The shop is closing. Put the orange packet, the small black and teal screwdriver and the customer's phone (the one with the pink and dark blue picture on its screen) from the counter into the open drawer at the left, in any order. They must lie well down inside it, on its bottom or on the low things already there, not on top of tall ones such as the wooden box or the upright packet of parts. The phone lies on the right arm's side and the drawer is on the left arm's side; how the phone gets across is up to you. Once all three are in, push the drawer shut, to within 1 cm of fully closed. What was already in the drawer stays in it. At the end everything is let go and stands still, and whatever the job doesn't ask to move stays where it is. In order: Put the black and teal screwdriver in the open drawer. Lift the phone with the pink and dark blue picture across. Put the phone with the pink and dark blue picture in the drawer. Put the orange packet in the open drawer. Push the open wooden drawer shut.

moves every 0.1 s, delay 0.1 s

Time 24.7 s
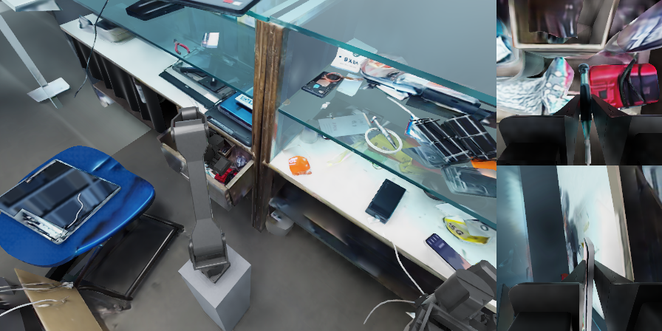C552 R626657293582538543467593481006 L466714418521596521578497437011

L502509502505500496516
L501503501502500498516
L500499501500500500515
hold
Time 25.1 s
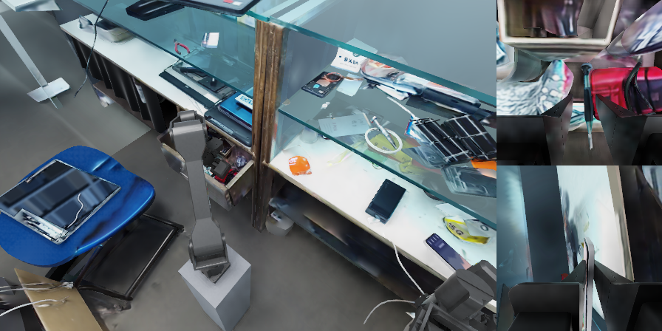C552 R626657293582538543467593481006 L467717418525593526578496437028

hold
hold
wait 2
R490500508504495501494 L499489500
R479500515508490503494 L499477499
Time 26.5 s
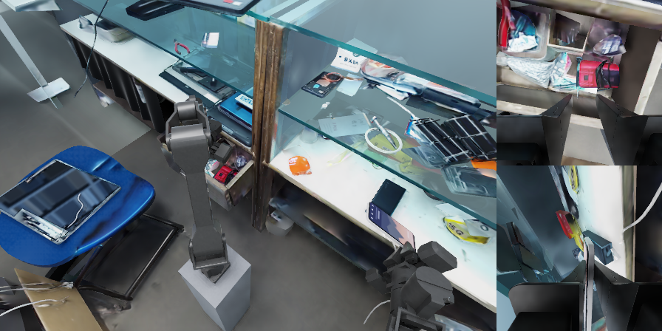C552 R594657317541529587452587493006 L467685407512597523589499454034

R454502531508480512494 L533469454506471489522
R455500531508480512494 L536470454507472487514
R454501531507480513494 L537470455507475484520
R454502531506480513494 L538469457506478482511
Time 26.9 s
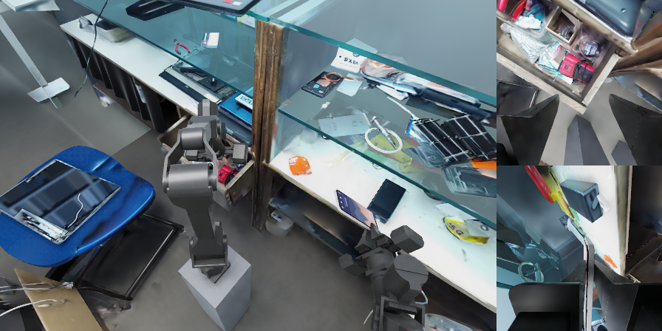C552 R576657330511523597440579488006 L481671390513592536599489491065

R456502530505481512494 L539468458503482481516
R458501529504482512494 L541467459501486480507
R466501523502486509494 L542468461498492480509
R475501517501490506494 L543468462496496480500
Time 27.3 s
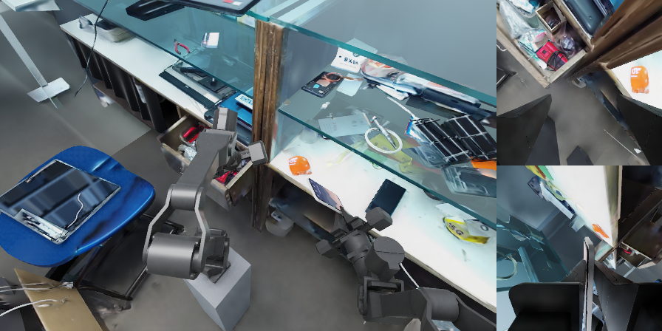C552 R559658342484516597431569477006 L496658374526586545593465514083

R488502508500495503494 L545466464493500482500
R497501503 L546465464491503483500
L547464465489504483500
L546465465487505484500
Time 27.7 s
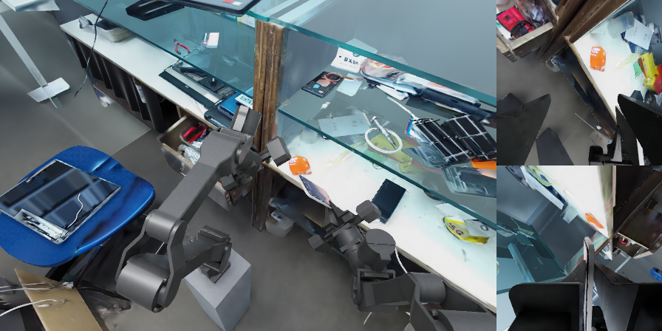C552 R554659345477515596430566473006 L514644360546581537582445518085

L543466468487505487500
L540469469486505489500
L530477477489504492500
L521484484492503494500
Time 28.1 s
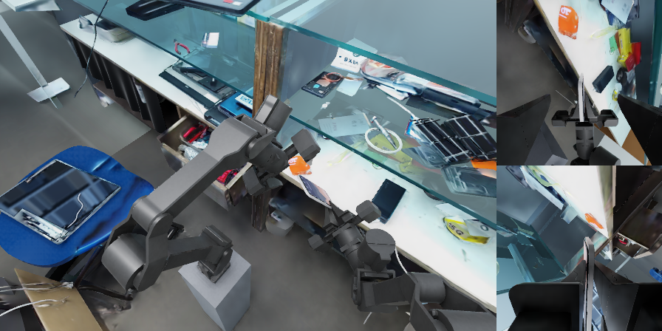C552 R554659345477515596430566473006 L531631348561576521572435524085

L510493492496502498500
L503498497
hold
hold
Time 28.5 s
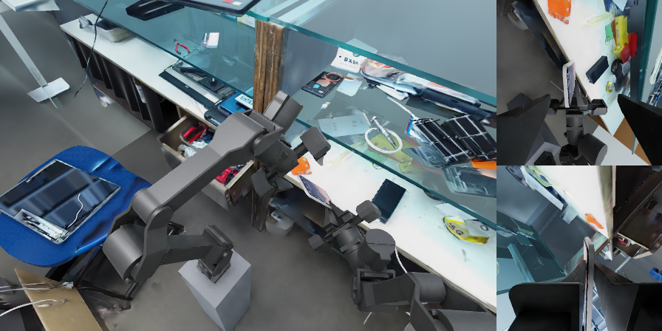C552 R554659345477515596430566473006 L535628345564575515571434526085

hold
hold
L499512502499499499475
L497523503499499499475
L503529503499500500469
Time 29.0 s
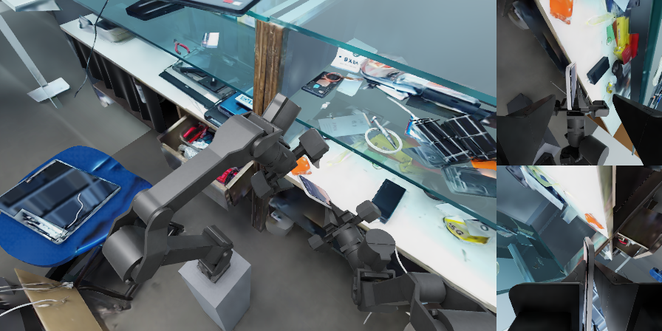C552 R554659345477515596430566473006 L535631345564575515570434527062

L510527504499500500490
L513523504499500500481
L514518504
L508510502500500500464
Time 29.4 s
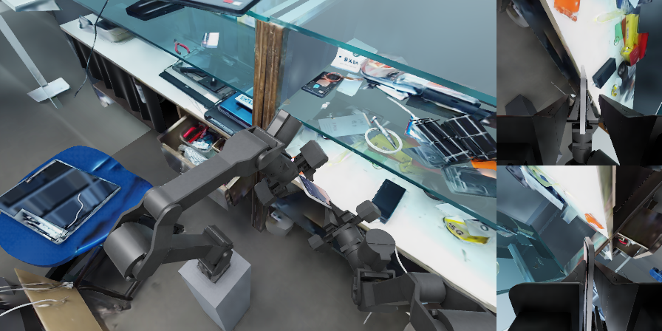C552 R554659345477515596430566473006 L538641346564575514570434528031

L502504500500499500475
L500501500500499500483
L500499500500500500495
L500499500500500500495
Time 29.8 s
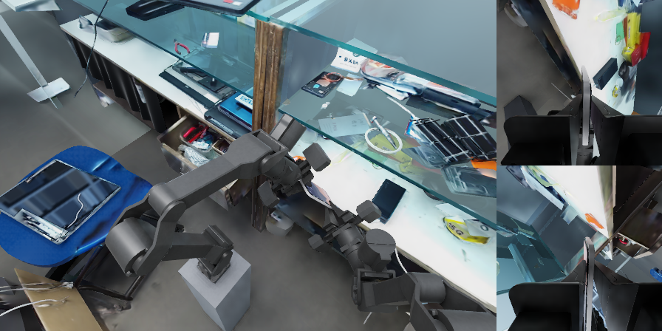C552 R554659345477515596430566473006 L539643347564575515570434527007

L500499501500500500495
hold
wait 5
R500500499500500500536
R500500499500500500536
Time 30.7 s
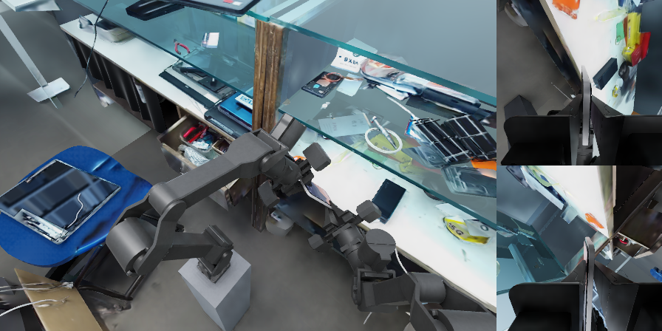C552 R554659345477515596430566473008 L539643347564575515570435528006

R500500499500500500530
R500500500500500501508
hold
hold
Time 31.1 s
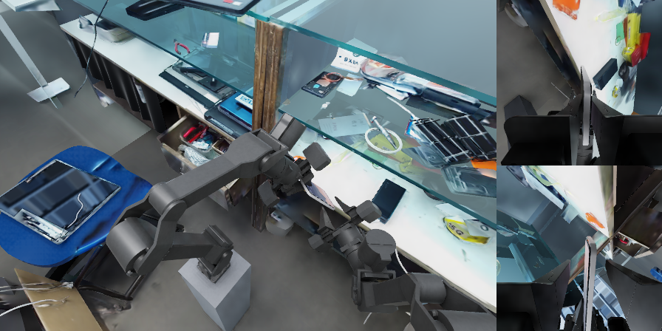C552 R554658345477514596430566473042 L539643347564575515570435528006

R502499490
R505498480
R511497467499502497500
R516495460498503494500
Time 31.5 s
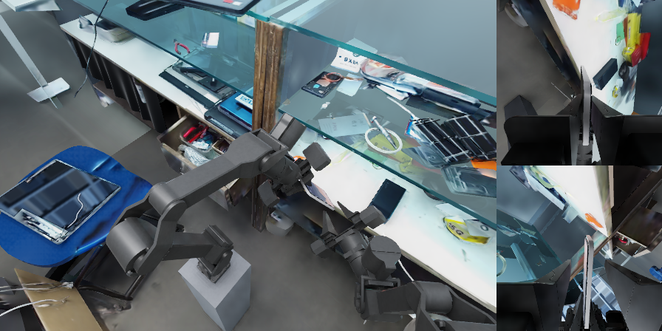C552 R556657340477514596430566474041 L539643347564575515570435528006

R528496459491509485517 L489505502500492499495
R535495462487514477517 L478509505500484498495
R539497462482515473522 L464515510499473496495
R539496462481513473510 L455519513499466495495
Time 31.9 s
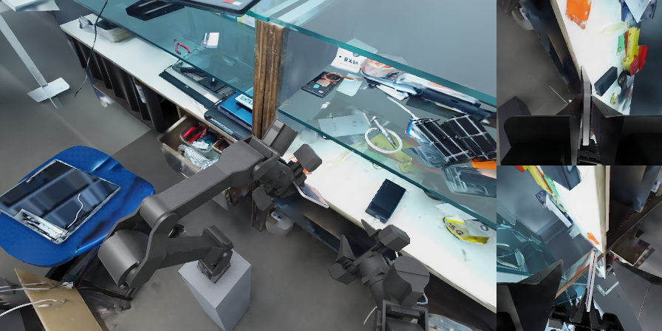C552 R567656323495531595443577472062 L534645348563574524564433537006

R534493466482510476518 L449521520498460496495
R531495469482508478508 L449520525497459496495
R524495478486506484511 L449517532497459497495
R516497485490504489500 L450517536497459498495
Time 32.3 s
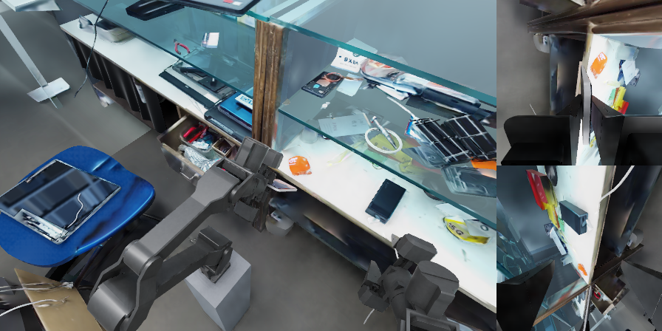C552 R581653310519551584466583457082 L514653357545572553532432566006

R507498494495502495500 L450515540497459498495
R502498499 L450516542497459498495
L451516544496460497495
L453518544496461496495
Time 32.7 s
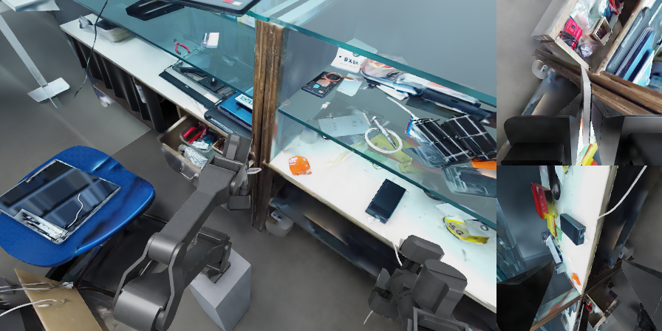C552 R584652307525555579470582452083 L494659373512574566489435575006

L457518545495462495495
L462520545495463494495
L468522543495464492495
L472523543495466490495
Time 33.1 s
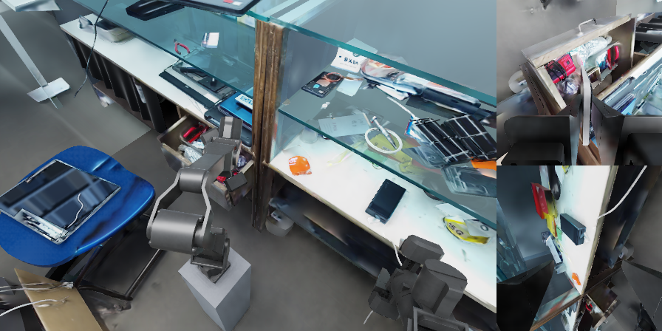C552 R584652307525555579470582452083 L478667390482579559448442563006

L476524541495467490495
L477525540495467491495
L478526534496472494495
L478527529496475496495
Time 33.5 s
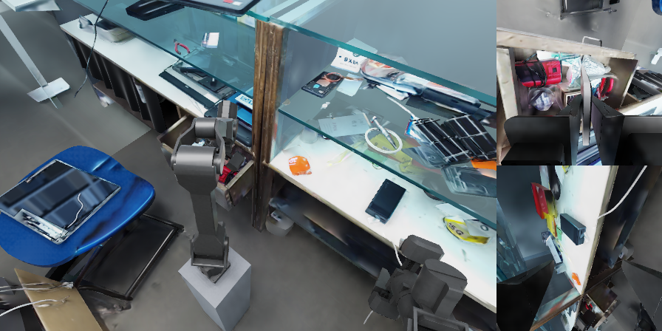C552 R584652307525555579470582452083 L469677406468585542419453535006

L482524520496482498495
L485519515497487499495
L492511507499493499495
L498504502
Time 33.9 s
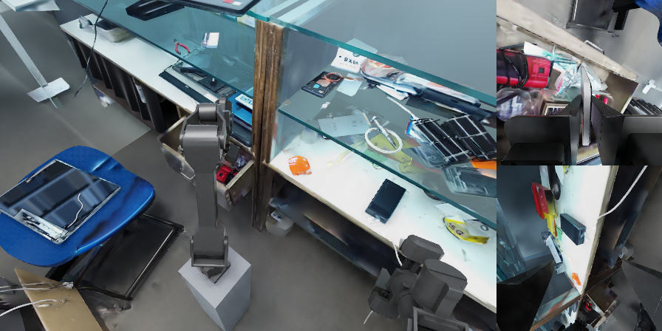C552 R583652307525555579470583452083 L462686413462588529412456517006

hold
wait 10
L496507501496500501495
L493515501493500501495
L493518502493500501495
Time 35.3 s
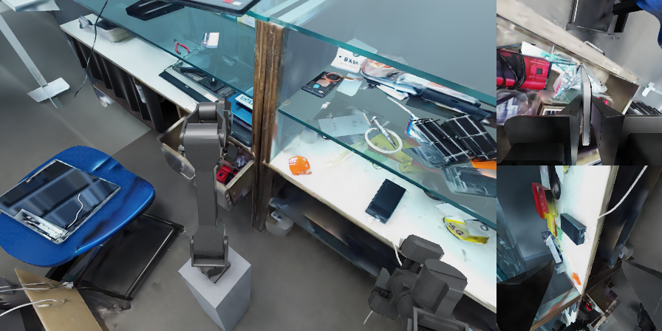C552 R583652307525555580470583452083 L461688414461588527412456517006

L494519502494500501495
L497516501
L499512501
L500507500500500500514
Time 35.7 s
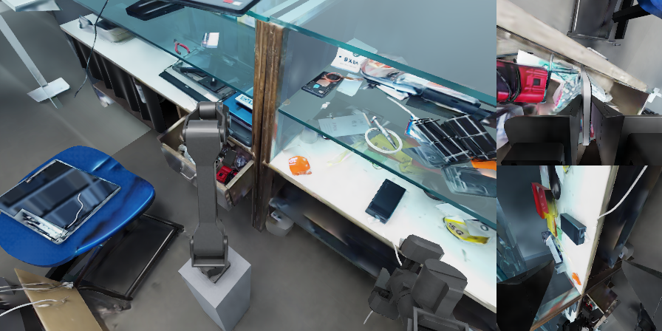C552 R583652307525555580470583452083 L459695414460590520412457520006

L500503500500500500511
L498507501499506497533
L497513502498512494519
L498519501496516492535
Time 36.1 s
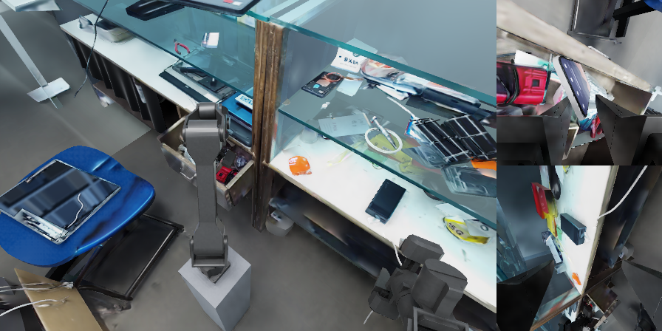C552 R583652307525555580470583452083 L458697415463590522412459524035

L500522502495517491522
L503524500494515491528
L506526499492514490514
L512519496493512490513
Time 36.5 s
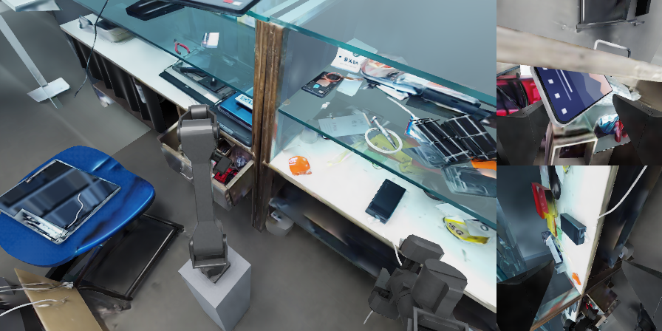C552 R583652307525555580470583452083 L459706415481596521415473545077

L515512493494511491500
L519507490495510492500
L519503489496509493500
L517502489497508494500
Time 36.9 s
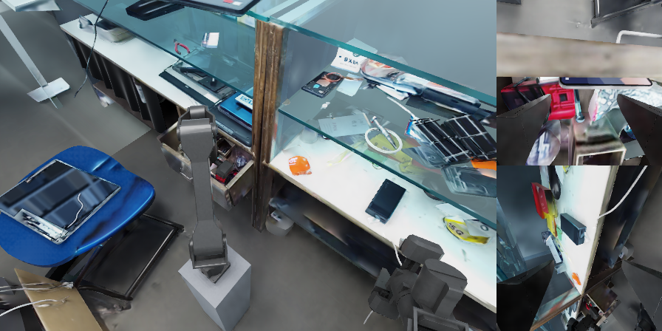C552 R583652307525555580470583452083 L465710412495599515420487558084

L515501491498507495500
L510501495499504497500
L504501497
hold
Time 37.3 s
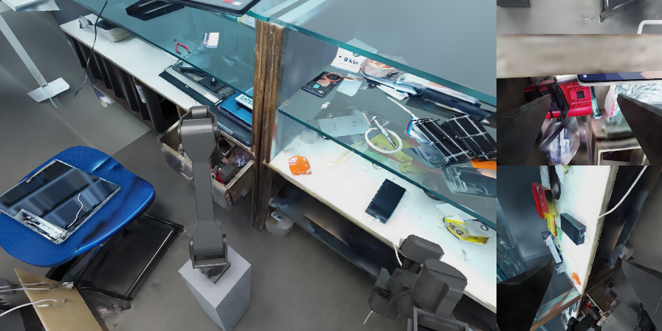C552 R583652307525555580470583452083 L469710409502599513424493564084

hold
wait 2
L500488498
L500475497502500500500
L502462493505505502500
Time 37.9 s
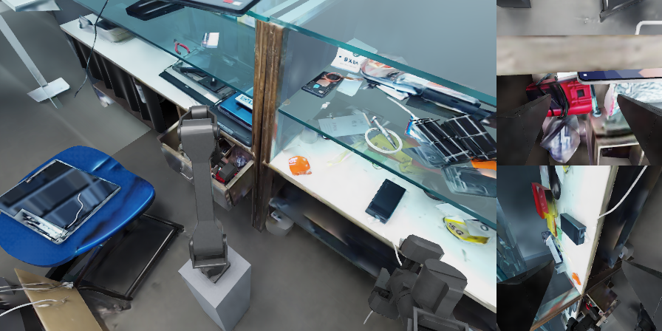C552 R583652307525555580470583452083 L469707409502599514424492564084

L503455489506509504500
L508460484508522508500
L512470479508532512500
L514475476508537514500
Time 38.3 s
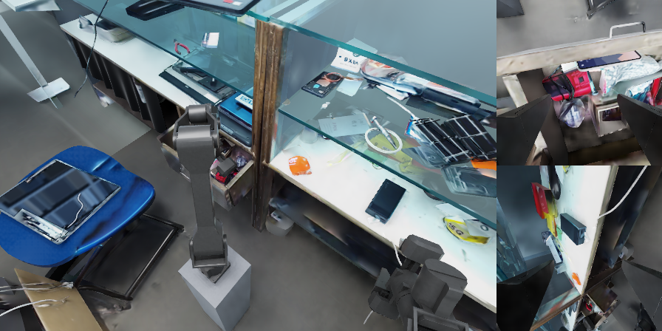C552 R583652307525555580470583452083 L472691404499597523439481577084

L514475477509537515500
L515475476509537516500
L516476476508536516500
L519478476508537517500
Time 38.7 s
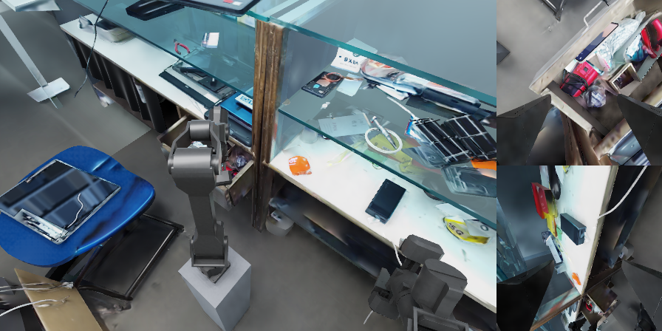C552 R583652307525555580470583452083 L477681395496593536490464593084

L522480476508536517500
L527483476509536516500
L530484476509536515500
L535486475509537515500
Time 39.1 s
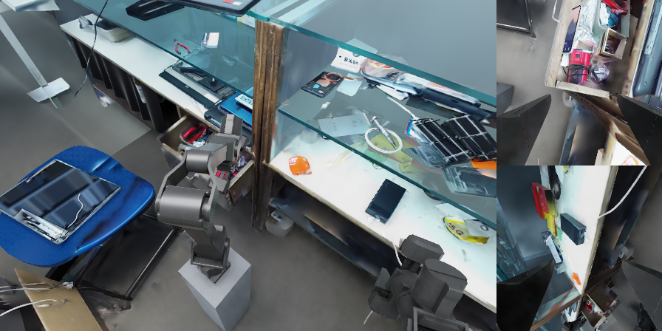C552 R583652307525555580470583452083 L487673385499587548544457579084

L537488475509537515500
L541490475510538513500
L542491475511537513500
L543491475512537512500
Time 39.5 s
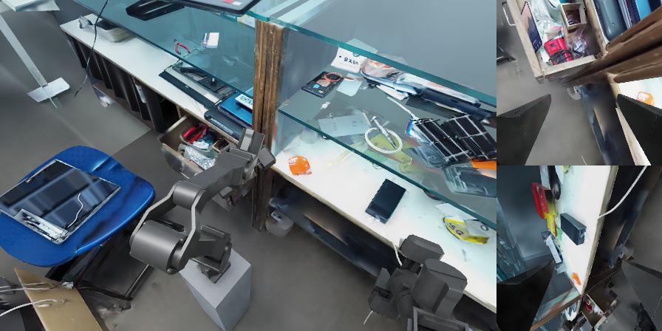C552 R583652307525555580470583452083 L502669375511581557584462538084

L543492474512537512500
L543492475513536511500
L545491475515536511500
L550493483517534511500
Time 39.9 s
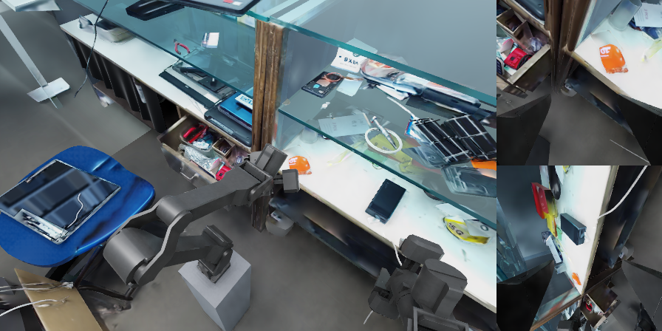C552 R583652307525555580470583452083 L519665366530574560595474485084

L556494490520532510500
L549499514517516506500
L540505535513501503500
L526506536508494500500
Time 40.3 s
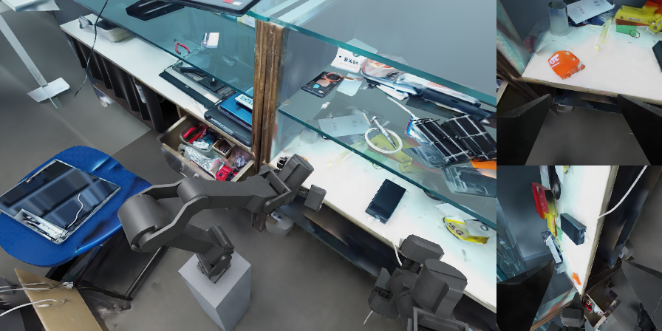C552 R583652307525555580470583452083 L538665366543564564586493449084

L517504526505495500500
L507503513
L503501505
hold
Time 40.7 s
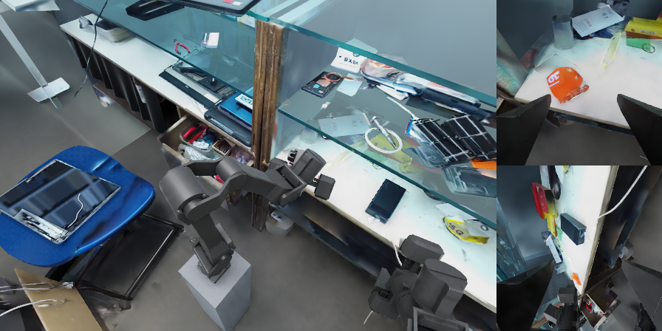C552 R583652307525555580470583452083 L544666376539560570589496454084

hold
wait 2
L507504507
L513507516
L521511524
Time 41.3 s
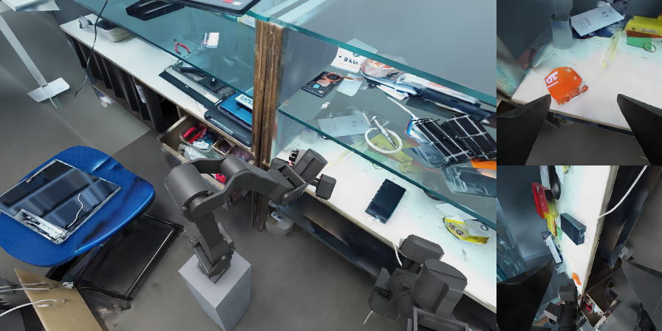C552 R583652307525555580470583452083 L546668377539560570589496454084

L525513528501501499500
L520515523
L514514515
L507513507
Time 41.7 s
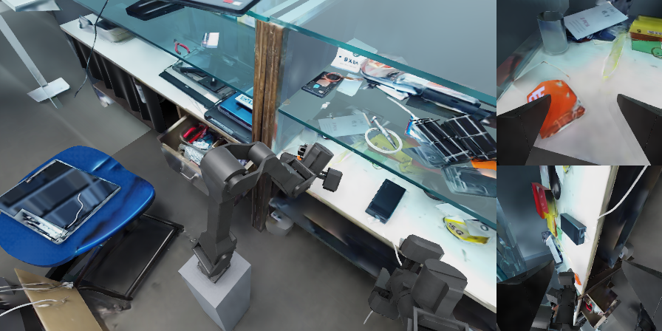C552 R583652307525555580470583452083 L554673387539560570589496454084

L502511504
L501506502
L500502500
hold
